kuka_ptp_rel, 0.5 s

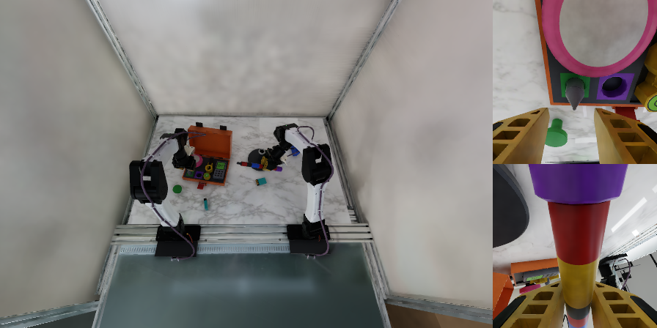R joints 17 121 95 -79 -42 88, 307 -101 102, -37 59 -72, -93 -28 25, 21. L joints -1 100 72 -62 -1 7, 309 296 79, 0 1 -100, -15 -99 -1, 40. Camera -172 13 969, 50 -2 -87, -1 -100 2

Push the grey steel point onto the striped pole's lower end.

R: GRIP(0.0)
L: PTP_REL {A1 -0.09, A2 1.41, A3 -3.73, A4 6.44, A5 -0.01, A6 0.01}
L: GRIP(40.1)
